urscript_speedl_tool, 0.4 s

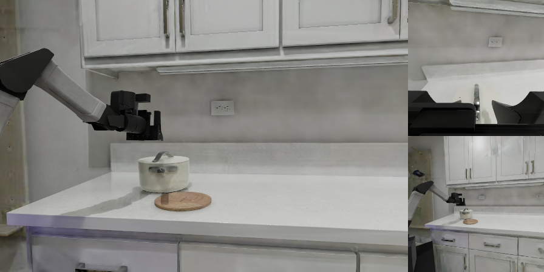R -191 69 987, 31 10 94, 95 0 -31, 74. Camera 270, 0 6 100, 100 1 0

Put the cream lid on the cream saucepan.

speedl(in_tool([-0.001, 0.000, -0.001, 0.00, 0.00, 0.00]), a=5)
rq_move(0)
